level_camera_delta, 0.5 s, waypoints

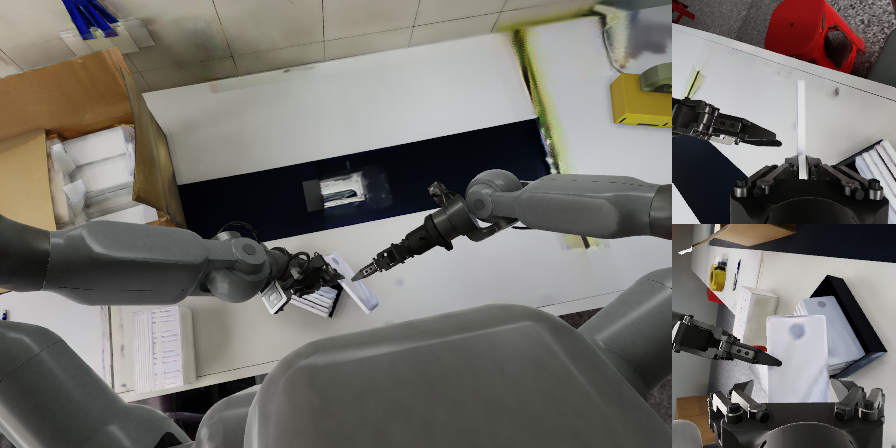R 54 885 151, -77 51 -39, 41 85 33, 89. L 9 885 144, 59 80 7, -64 52 -57, 10. Camera 1081, 0 96 28, 100 0 0

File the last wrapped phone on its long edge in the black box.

R501499499501499499501 L425560535477456520490
